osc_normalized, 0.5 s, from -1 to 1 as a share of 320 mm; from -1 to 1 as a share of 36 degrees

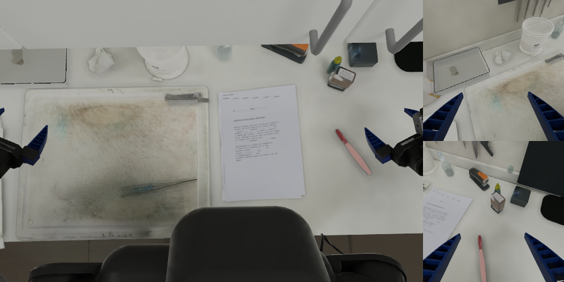R 331 -407 184, 68 32 -65, 42 -91 -1, 102. L 343 419 218, 75 -30 -59, -38 -92 -2, 102. Camera 129 4 1120, 18 0 -98, -2 -100 0

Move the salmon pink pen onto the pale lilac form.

[-0.123, 0.052, -0.377, -0.325, 0.538, 0.242, -1.00, 0.000, 0.000, 0.000, 0.000, 0.000, 0.000, -1.00]
